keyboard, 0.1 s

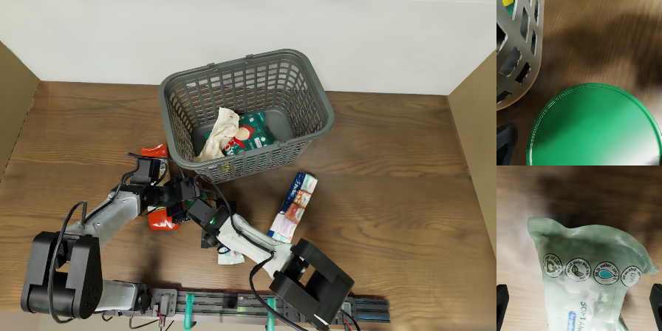R -58 853 112, -1 100 2, 100 1 3, 97. L -156 832 226, 66 73 17, 21 3 -98, 100. Camera 893, 0 93 38, 100 0 0

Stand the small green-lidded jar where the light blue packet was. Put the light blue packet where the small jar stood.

R> f2 x1 L> d1 f2 w1
